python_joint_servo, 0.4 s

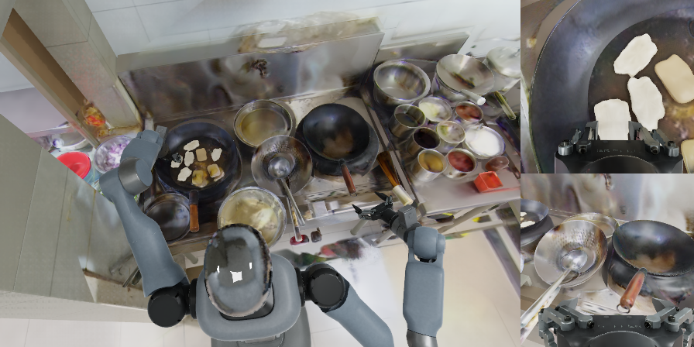R joints -128 50 110 121 50 -34 -50, 309 -465 294, 77 28 -58, 36 -93 4, 103. L joints 122 73 -33 -63 -137 32 23, 667 317 132, 26 -7 -96, -35 -94 -2, 42. Camera -86 -47 1329, 47 -3 -88, -10 -99 -2
right.servo_j([-2.229, 0.877, 1.914, 2.119, 0.867, -0.597, -0.875])
right.gripper.move(0.103)
left.servo_j([2.137, 1.274, -0.576, -1.095, -2.396, 0.559, 0.406])
left.gripper.move(0.042)

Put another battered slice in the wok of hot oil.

left.servo_j([2.141, 1.275, -0.573, -1.095, -2.411, 0.558, 0.395])
left.gripper.move(0.057)
